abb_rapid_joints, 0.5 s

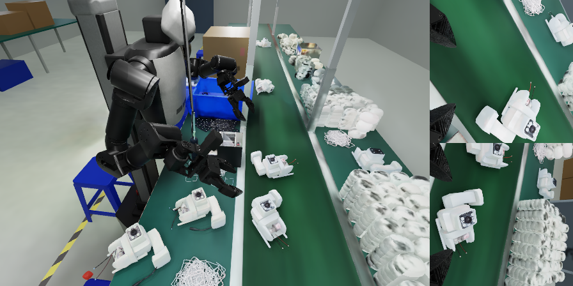R joints 20 -8 -27 -154 19 70 60, 373 -337 246, 78 21 -59, 28 -96 2, 92. L joints -4 48 -5 -140 76 78 34, 410 194 197, 62 -23 -75, -52 -84 -17, 80. Camera 347 -840 819, -10 78 -62, 99 13 0
T_ROB_R: MoveAbsJ [19.6,-8.1,-27.5,-154.0,18.9,70.4,60.3], vmax, fine, tool0;
T_ROB_R: g_MoveTo 92.4;
T_ROB_L: MoveAbsJ [-4.3,47.8,-4.9,-139.8,75.6,77.8,34.2], vmax, fine, tool0;
T_ROB_L: g_MoveTo 80.2;

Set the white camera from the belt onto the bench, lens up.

T_ROB_L: MoveAbsJ [-18.8,47.8,-18.7,-133.0,80.6,78.9,39.5], vmax, fine, tool0;
T_ROB_L: g_MoveTo 80.6;
